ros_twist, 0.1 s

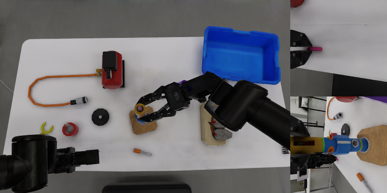R 429 18 202, -25 82 -51, -96 -29 0, 36. L 277 273 14, 0 0 -100, -100 -10 0, 7. Camera 302 -1 849, 27 1 -96, 0 -100 -1

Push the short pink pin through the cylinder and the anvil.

right_twist: {linear: {x: 0.000, y: 0.000, z: 0.000}, angular: {x: 0.00, y: 0.00, z: 0.00}}
right_gripper: {position: 0.024}
left_twist: {linear: {x: 0.009, y: -0.002, z: 0.044}, angular: {x: 0.00, y: 0.00, z: 0.00}}
left_gripper: {position: 0.000}
